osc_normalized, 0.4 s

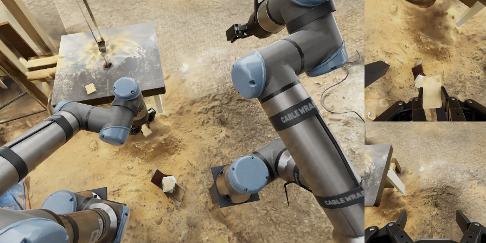R 380 -350 924, 47 1 -88, 0 -100 -1, 87. L 276 30 588, -2 -1 -100, 54 -84 -1, 33. Camera -88 -70 1455, 39 -7 -92, -18 -98 0

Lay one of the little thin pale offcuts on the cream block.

[0.000, 0.000, 0.000, 0.000, 0.000, 0.000, -0.99, -0.305, -0.079, -0.634, -0.005, -0.013, -0.121, 1.00]
